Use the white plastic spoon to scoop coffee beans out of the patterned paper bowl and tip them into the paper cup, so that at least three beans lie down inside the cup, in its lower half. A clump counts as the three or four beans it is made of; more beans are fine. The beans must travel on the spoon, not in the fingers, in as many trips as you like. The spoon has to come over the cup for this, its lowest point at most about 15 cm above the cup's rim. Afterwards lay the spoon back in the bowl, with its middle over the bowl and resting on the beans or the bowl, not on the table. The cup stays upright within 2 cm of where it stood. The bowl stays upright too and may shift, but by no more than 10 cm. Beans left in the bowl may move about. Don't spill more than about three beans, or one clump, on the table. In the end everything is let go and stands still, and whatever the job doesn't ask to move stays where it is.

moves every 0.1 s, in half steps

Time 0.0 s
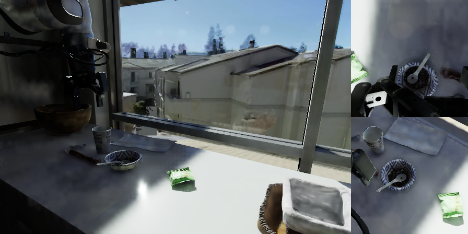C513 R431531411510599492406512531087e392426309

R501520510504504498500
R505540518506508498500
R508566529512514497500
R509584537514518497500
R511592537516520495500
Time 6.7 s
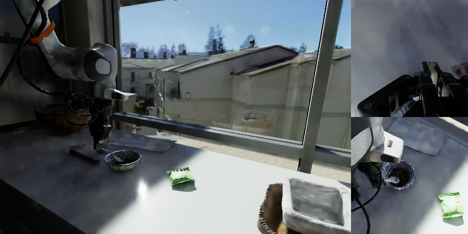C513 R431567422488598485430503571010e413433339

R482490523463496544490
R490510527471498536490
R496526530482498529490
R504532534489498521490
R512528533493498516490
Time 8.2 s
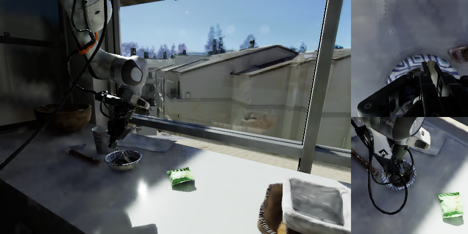C513 R440572435472592473430499571010e429448354

R498532502513496483490
R490538495526496472490
R481540479533498464490
R474532464535498460490
R475524456535500458490
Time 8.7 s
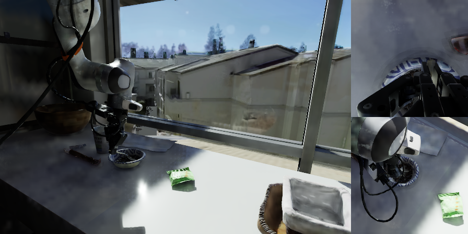C513 R438580438488599491428498570010e424444351

R477516454535500458490
R477508454535502458490
R477502458537502458490
R477496462539502461490
R476492468534502466490
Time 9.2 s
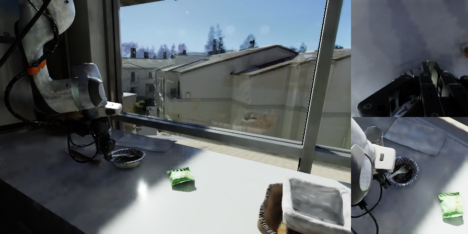C513 R437583433513598512428501569010e415437347

R476490474526502478490
R481490483517504487490
R485478487509504493490
R487468489504504496490
R491470491
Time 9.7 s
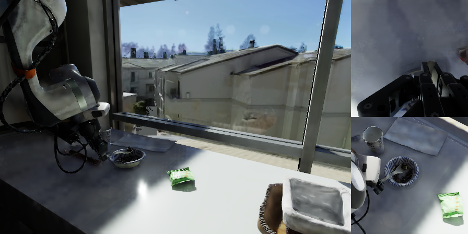C513 R433581430522595524428500569010e410435344

R495478490
R497488490
R497496490
R497498492
R497500492
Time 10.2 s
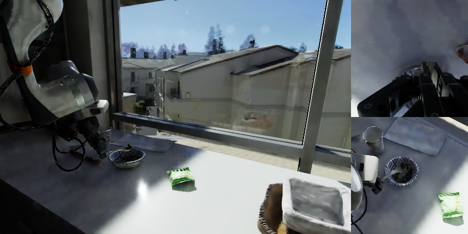C513 R433579429522594524428499570010e409434342

R498498494
R500498494
R502498496
hold
hold
